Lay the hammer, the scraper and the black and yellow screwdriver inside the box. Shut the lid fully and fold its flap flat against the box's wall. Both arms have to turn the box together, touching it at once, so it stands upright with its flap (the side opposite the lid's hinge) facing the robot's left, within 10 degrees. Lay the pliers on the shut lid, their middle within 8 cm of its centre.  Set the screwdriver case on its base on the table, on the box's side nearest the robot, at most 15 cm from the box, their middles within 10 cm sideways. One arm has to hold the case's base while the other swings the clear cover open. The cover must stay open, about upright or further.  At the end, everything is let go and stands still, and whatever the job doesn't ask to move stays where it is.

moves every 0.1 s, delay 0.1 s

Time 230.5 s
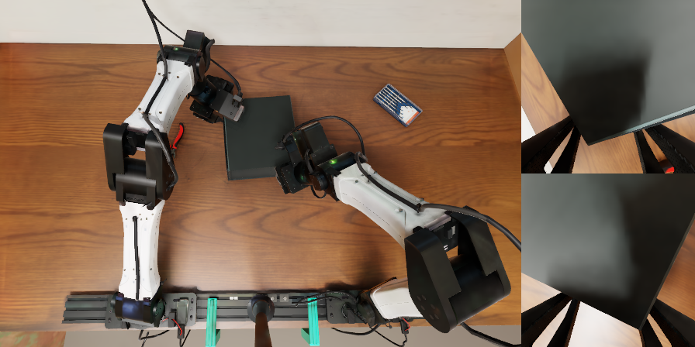C570 R523688318471592527586513548060 L481687364537592509454526415059

R570491490505496500507 L478491510498486497500
R580495499506493500507 L473492504494473499500
R581498512507490500508 L470493493489459500500
R576499519508486500500 L467485485488451502500
R568497532509484500506 L464475484489445503500
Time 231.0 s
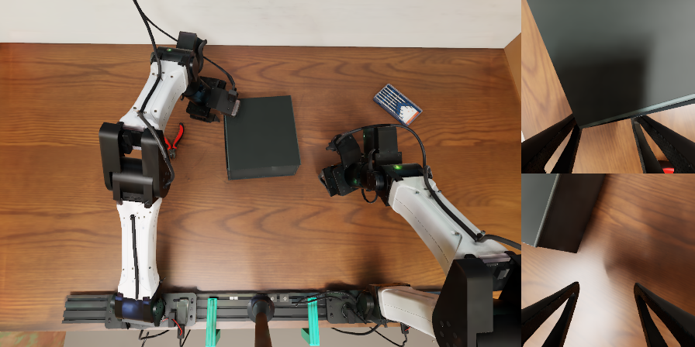C570 R554684319470590533588513546069 L476688364537593510474520406059

R564494546511483500500 L461472485490442504500
R562491554512484500506 L458477484489441504500
R561492554512485500505 L457483482488441504500
R562493554511486501507 L457485482488440505500
R563493554511487501505 L457484481489440505500
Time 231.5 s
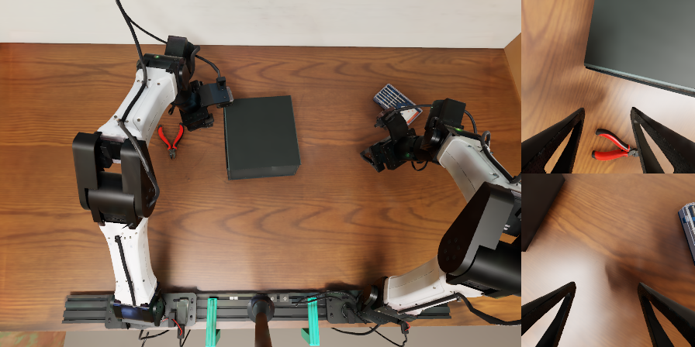C570 R582683338465586536582510556079 L467682356524596514536505407059

R561494552511489500505 L458483479489440506500
R557494549511490500500 L457482478490440506500
R550495541510491500505 L457483479490440506500
R546497536509492500500 L457483479491441506500
R537504528507493500500 L461485482492444506500
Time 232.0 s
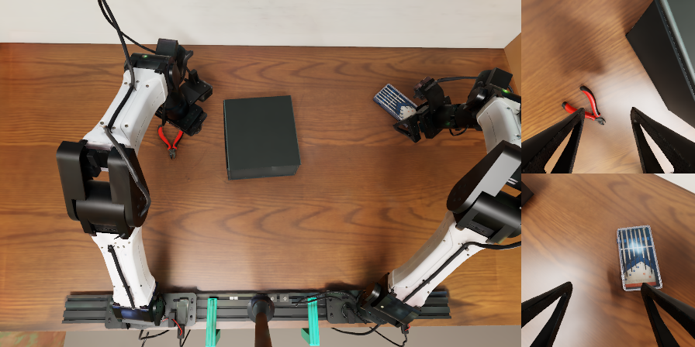C570 R605681360460582540576505565088 L457679347509599507587495450059

R532510523506495500500 L464485486494447507500
R520520512504496501500 L470488490496457506500
R513527503503498501500 L472491496499465506500
R508524498 L477502500502476505500
R506520496 L480512501502485505500
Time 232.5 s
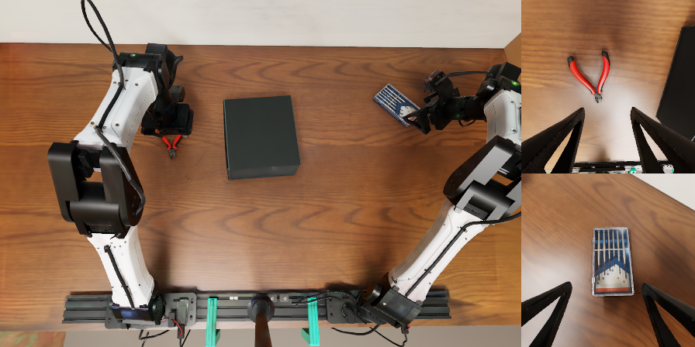C570 R613685368459580543573500569089 L449679341504600498600496500059

R504519493 L484514498501491504500
R504518492498500502500 L485511496500494504500
R504516492498500502500 L485505497500495504500
R505515492 L485501497500495504500
R505515492 L485499498500496504500
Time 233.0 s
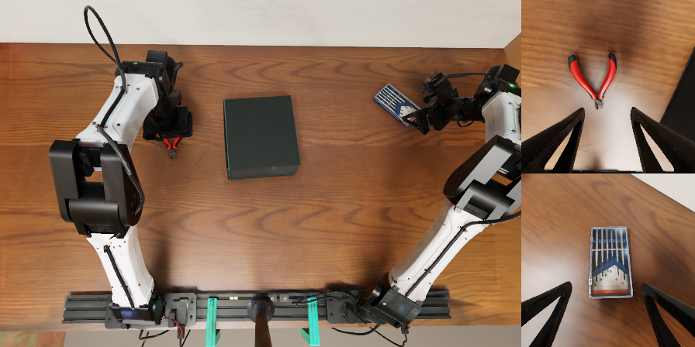C570 R613686369459580544572499569089 L448684341503600499600497507059

R505515492 L485499498500496504500
R504512493 L485499498500496504500
R503507496 L485499498500496504500
R501502499 L487498499500497503500
L492497500501498502500
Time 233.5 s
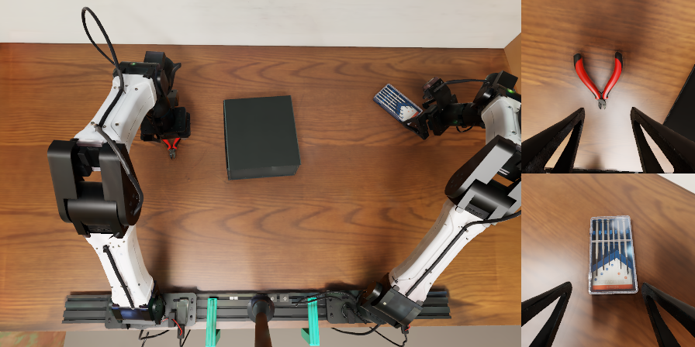C570 R614690367458580543572502569089 L446684341501600499600499510059

L497497500
L499497500
L500496501
L501496501
L501497501
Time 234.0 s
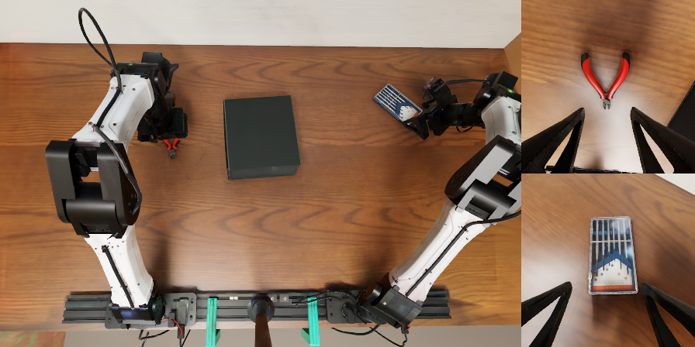C570 R614690367457579543572501569089 L445684340500600499599500511059

hold
hold
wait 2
R501499503500499500500 L500511500500499500500
R503498505 L500521500500498500500
R504497506 L499529498498496500493
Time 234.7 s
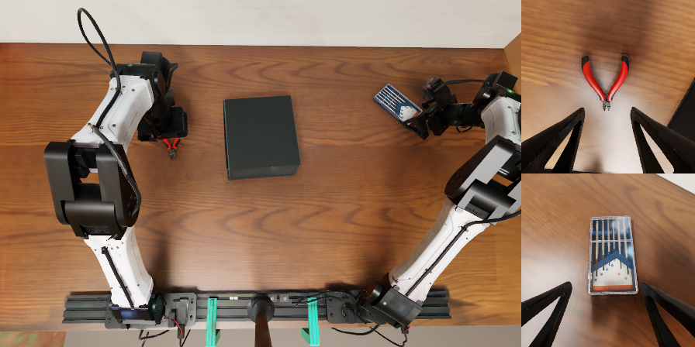C570 R615691367457580543572502569089 L445685341500600501599500511059

R503494505 L499534496497496500493
R502491504 L499532496497496500500
R502491504 L499530493495497500500
R502499504 L499524493494498500500
R503507504 L499521494494499500500
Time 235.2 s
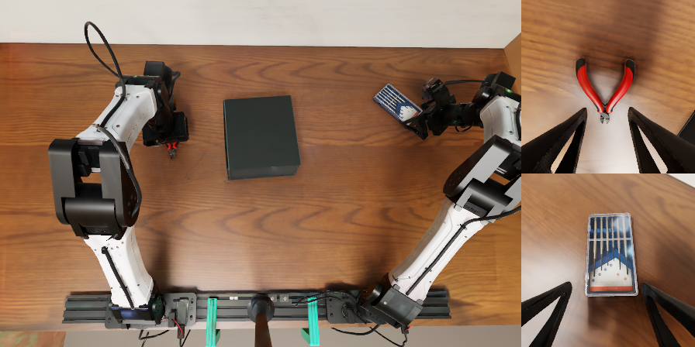C570 R615692367457580542572502569089 L444691342500600504599499515052

R502511502 L499519495495499500500
R501514501 L499518495495499500500
R499510499 L499518495495500500500
R498508497 L499518495495500500500
R498506497 L499515496496500500500
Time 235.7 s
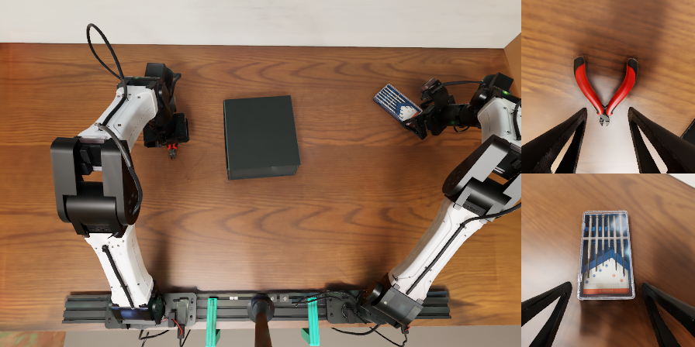C570 R616694369457579544572500570089 L444693341500600502599500516052

R498505497 L499508498
R499505497 L500502499
R498505497
R499504498
R499502499
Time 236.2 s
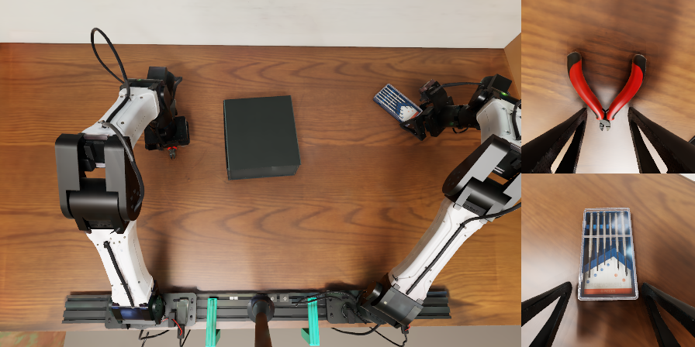C570 R615695368457579543572501570089 L444695340500600500599500516052

hold
hold
L500501500499500500494
L500499500499500500494
R500500500500500500460 L500499500499500500460
R500500500500500501460 L499499500500500500460
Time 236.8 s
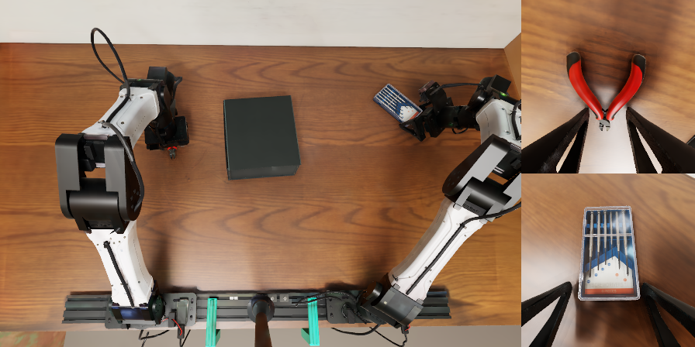C570 R615696368457579543572501570079 L444695340500600500599500516038

R500500500500500500460 L499499501500500500473
R500500500500500500460 L500499501500500500473
R500500500500500500460 L500499501500500500473
R501493500 L500492501
R500485500 L500485501
R501478501 L500473502
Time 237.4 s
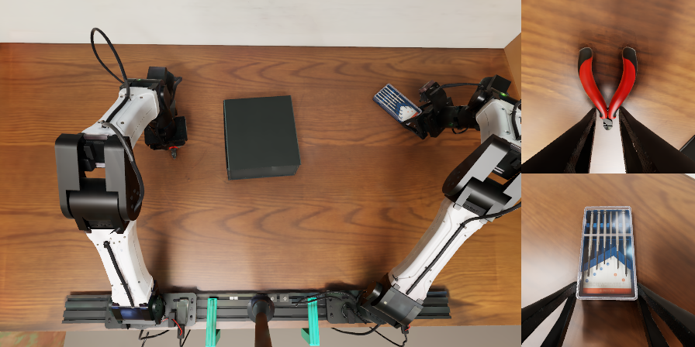C570 R615695368457579543572502570070 L444695340500600498599500516028

R502470502 L500462507503500500490
R504469506503500498490 L500458512506500500490
R505470508504500497490 L500457515508500500490
R505473508505500497490 L500461513508500500490
R505477507504500497490 L500464513508500500490
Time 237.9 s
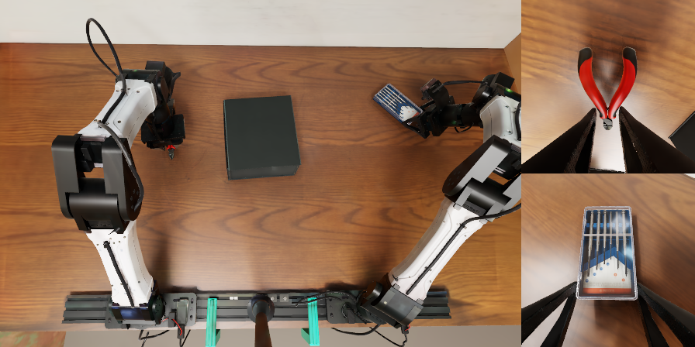C570 R614692366455580540571506570070 L444690337500600493599501516028

R504479507504500497490 L500468512509500500490
R505479507504500497490 L500471513509500500490
R505480507504500497490 L500473511508500500490
R505480507504500497490 L500473511508500500490
R504483505504500498490 L500474512508500500490
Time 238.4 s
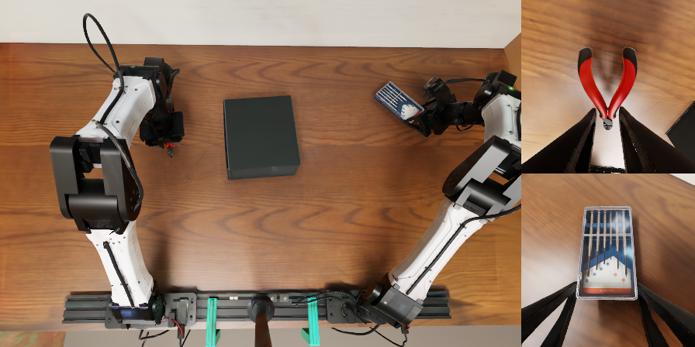C570 R615691367455580541571505570071 L444688338500600493599501516028

R502488503 L501474511508501500490
R501489501 L500477510507500500490
R501490501 L500485506505500500490
R501490501 L500495502
R501490501 L500502498
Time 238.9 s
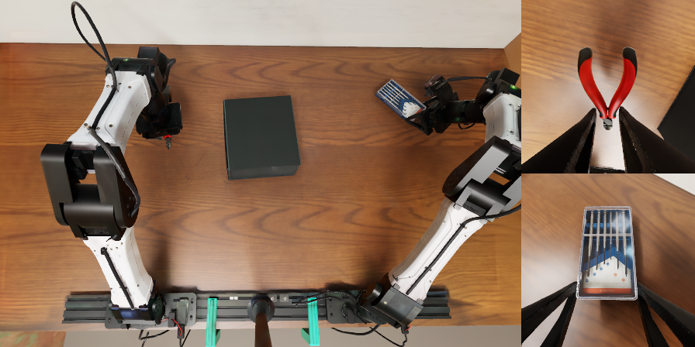C570 R615690368456580542572503570071 L444680341500600500599500516028

R500491501 L500503498
R500494501 L500503498
R499498500 L500503498
R499502500 L500503498
R499503500 L500503498
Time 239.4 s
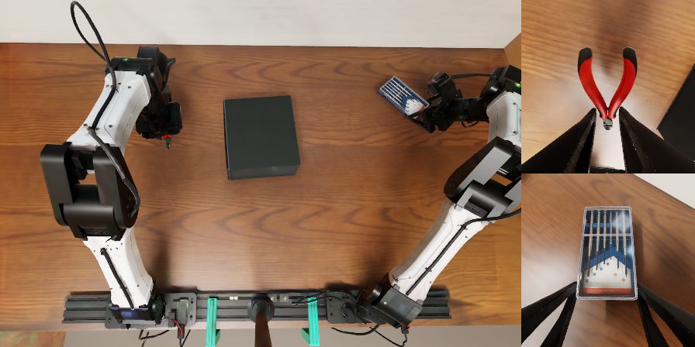C570 R616687368457579543572501570071 L444680341500600500599500516028

R499502500 L500503498
R499502500 L500503498
R499502500 L500503498
R499502500 L500503498
R499502500 L500503498
R499502500 L500502498
R499502500
R499502500
R499502500
R500502500
R494503492499498500490 L508496499500503500490
R488503483499496500490 L516492498500506500490
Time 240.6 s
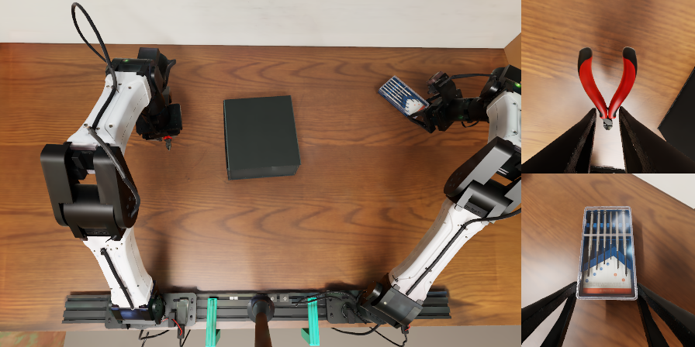C570 R615687368457579543572501570071 L444681340500600500599500516028

R475504465499492500490 L533481496500512500490
R467499455501488499490 L549471495501517500490
R460495447503485499490 L567460499504524499490
R458495445504483498490 L575453502507527498490
R455499442504482498490 L579458501507528498490
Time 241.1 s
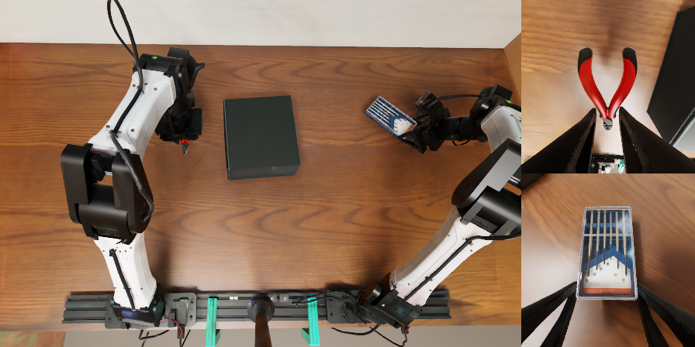C570 R605688351451580535564505577071 L460676336499600494600501499028

R454502441503482499490 L580466499506528497490
R454504440502482499490 L576480498505525498490
R454504441503482499490 L571496497502523499490
R453504441503481499490 L559512497499520500490
R452505440503481499490 L551519497499518501490
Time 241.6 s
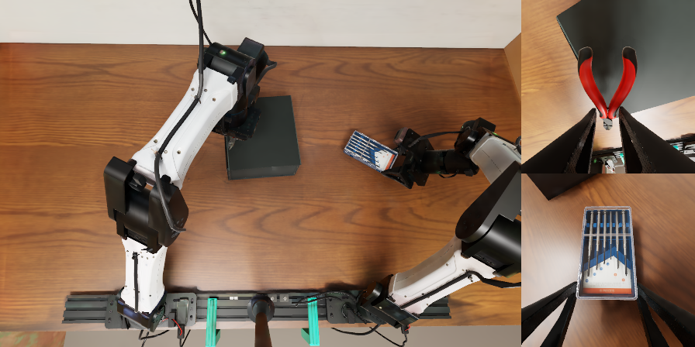C570 R590688328445579527549504587071 L489663334501600502595500469028

R450506440502481499490 L533523500499513500490
R449507440502480499490 L520526501500508500490
R443508448501480499490 L511523503500505500490
R438509455501480499490 L504523498497503502490
R431509468499481499490 L503517499498503501490
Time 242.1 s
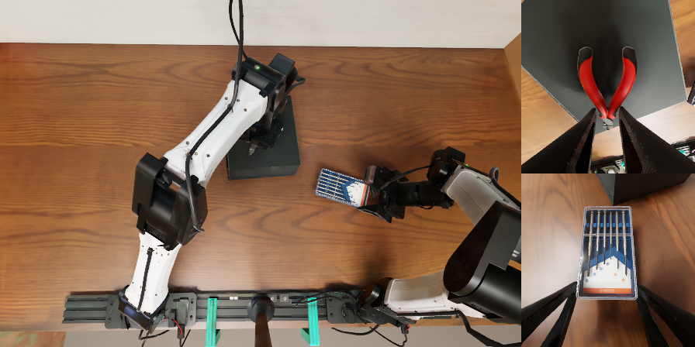C570 R567687304440579515524500597071 L502670333501600502590500456028

R429509477497483500490 L503515499498503501490
R433509486495488500490 L502512498497503501522
R438509489493492500490 L503510498498503501522
R448508490492495500490 L503510498498503501518
R457509490491497500490 L503510498498503501500
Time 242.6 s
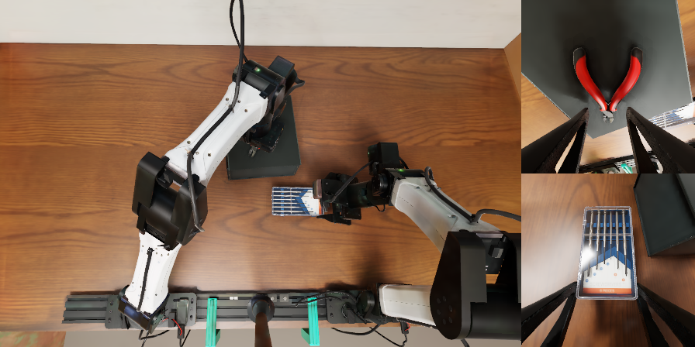C570 R539688300439579503496494600071 L502672333501600502590500456048

R471515492492499499490 L502499499498502501500
R480520495493500499490 L501488499
R490521496494501498490 L503472490502509497506
R496521494495501498490 L506458484508516491506
R499517493495501498490 L507458468511524487510
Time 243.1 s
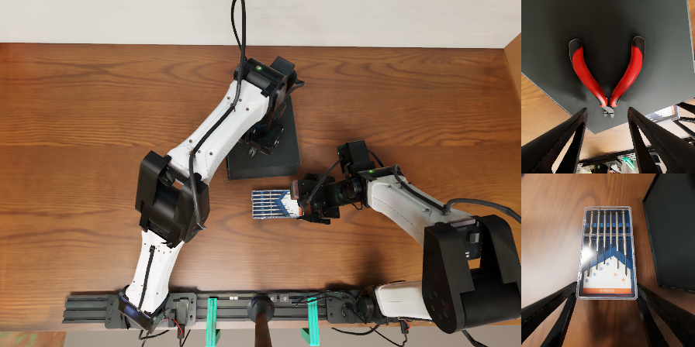C570 R529691300438578498493496600071 L500671331499600498588500452053

R500515491495501498490 L508457457514529484507
R500513489495500498490 L509471445513536482512
R500513489495500498490 L509485438512540482510
R500513489495500498490 L509504441511542482513
R500513489495500498490 L510515448511542482509
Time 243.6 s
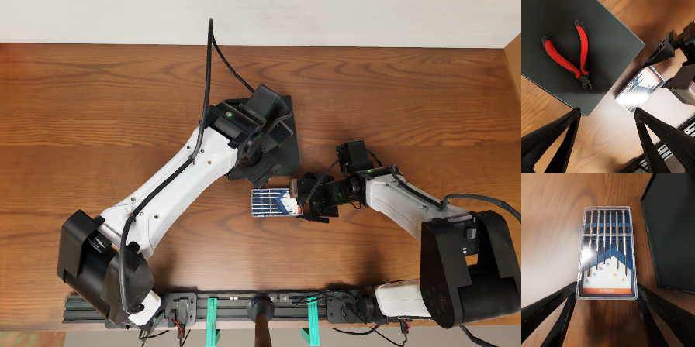C570 R528692300438578499493497600071 L502663314520597515563499422072

R500511490496500498490 L509529456511543483512
R501507494497500498490 L509538460511543483509
R501503498 L509537466509537486508
R501502500 L507531472506531488500
L507523483504520490500
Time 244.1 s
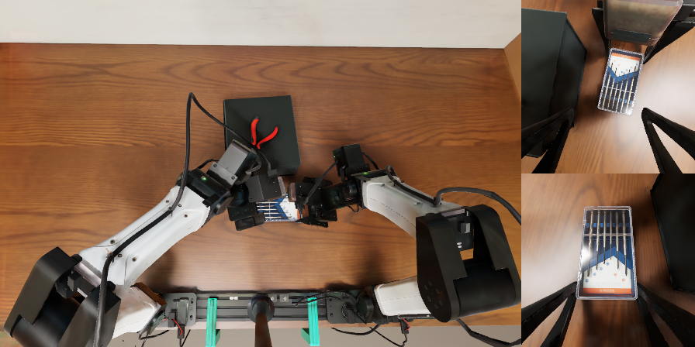C570 R528695298439579495493501600071 L503680299545588513519505402089

L506521490502513493500
L505518492499507495500
L503515493497504497500
L503506495497503497500
L503501497498502497500
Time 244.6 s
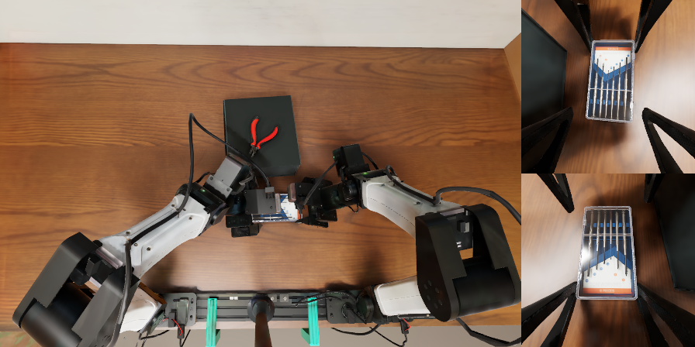C570 R528695298439579495493501600071 L504689297550586511507509401090

L503498497498502497500
L503498497498501497500
L503498497498501497500
L503498497498501497500
L502498498498501497500
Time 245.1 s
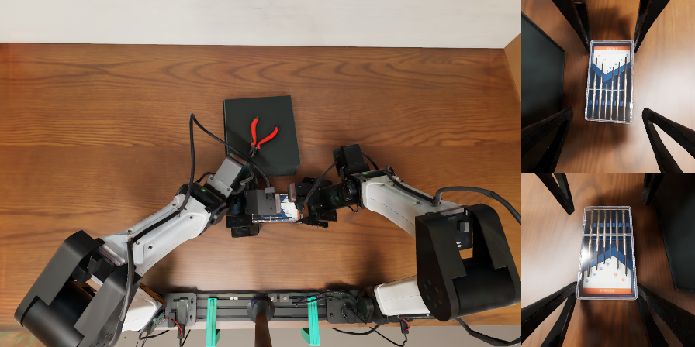C570 R528695298439579495493501600071 L504689296551586510506508401090

L502499498
L501499499
hold
hold
hold
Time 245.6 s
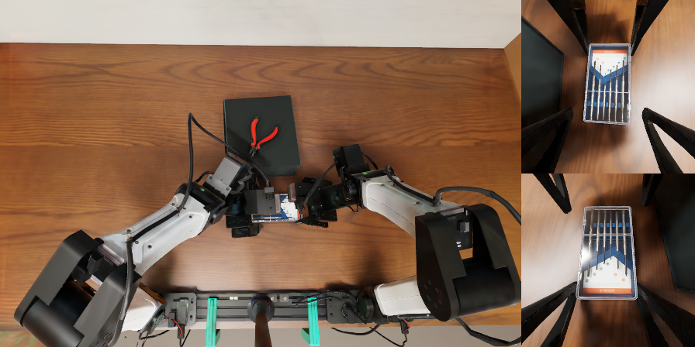C570 R528695298439579495493501600071 L505688296553584508505506400090

hold
R500499501501500500509 L502508501
L504515501500501500500
L503518499
L502515497
